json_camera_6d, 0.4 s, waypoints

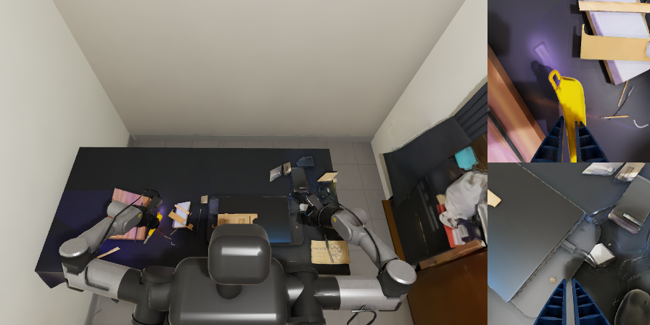R 294 239 1306, -35 9 93, 76 -56 34, 6. L -432 291 1369, 12 30 95, 89 40 -24, 11. Camera 1402, 0 -51 -86
{"right": {"position": [0.294, 0.239, 1.306], "rotation": [-0.552, -0.824, -0.131, 0.757, -0.560, 0.336], "gripper": 0.006}, "left": {"position": [-0.432, 0.291, 1.369], "rotation": [0.445, -0.868, 0.221, 0.888, 0.395, -0.236], "gripper": 0.011}}

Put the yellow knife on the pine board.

{"right": {"position": [0.294, 0.239, 1.306], "rotation": [-0.551, -0.824, -0.130, 0.757, -0.560, 0.336], "gripper": 0.006}, "left": {"position": [-0.543, 0.255, 1.393], "rotation": [0.090, -0.956, 0.279, 0.996, 0.081, -0.043], "gripper": 0.000}}
